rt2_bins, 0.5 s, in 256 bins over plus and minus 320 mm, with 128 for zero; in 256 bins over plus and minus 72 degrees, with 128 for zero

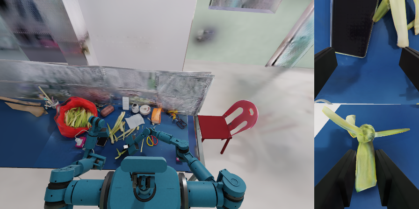R 361 219 57, -27 65 -71, 93 38 0, 19. L 463 419 88, 0 0 -100, 3 -100 0, 72. Camera -112 -31 1235, 65 -2 -76, 1 -100 3

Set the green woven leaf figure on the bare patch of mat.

0 128 128 132 128 128 128 192 128 128 128 128 128 128 0
